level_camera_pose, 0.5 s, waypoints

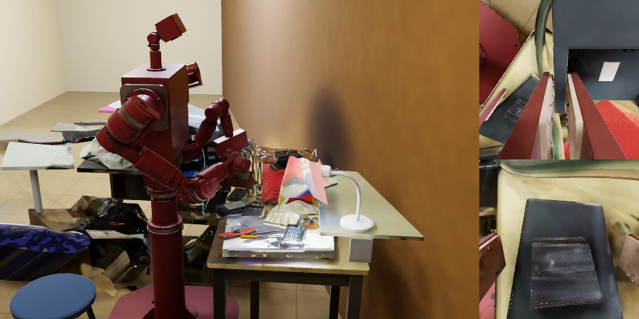R -3 867 1995, 15 76 63, 97 0 -24, 74. L -16 780 2074, 19 97 14, 82 -24 52, 6. Camera 890, 0 34 94, 100 0 0
R499717749515576563597500476074 L496695769519597514582476552006

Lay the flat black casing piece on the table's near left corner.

R500704735517580558594503467052 L496695768519597514582477552000
